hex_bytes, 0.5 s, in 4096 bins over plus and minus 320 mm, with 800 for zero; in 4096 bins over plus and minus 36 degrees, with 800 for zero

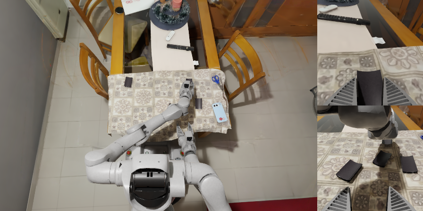R 156 1230 267, -6 57 82, 100 1 7, 64. L 220 1290 610, 23 59 78, 97 -15 -17, 43. Camera 1333, -1 95 31, 100 1 0

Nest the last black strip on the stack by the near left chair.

80080080080080080073F8198087ED800800800B32
